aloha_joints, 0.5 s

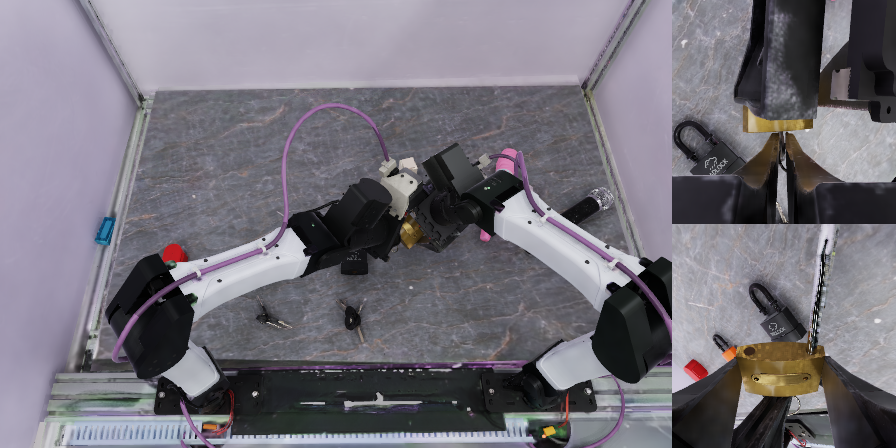R joints 34 85 67 -45 3 80, 281 -83 142, 41 22 -89, -64 -63 -45, 57. L joints -54 90 65 -14 -1 -11, 254 -48 151, 47 -62 -63, -71 -69 15, 3. Camera -160 37 979, 47 3 -88, 0 -100 -3
[-0.935, 1.571, 1.128, -0.237, -0.018, -0.197, 0.04, 0.590, 1.485, 1.174, -0.784, 0.049, 1.404, 0.65]

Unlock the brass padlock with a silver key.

[-0.783, 1.561, 1.049, -0.130, 0.322, -0.356, 0.00, 0.589, 1.483, 1.169, -0.785, 0.036, 1.401, 0.46]
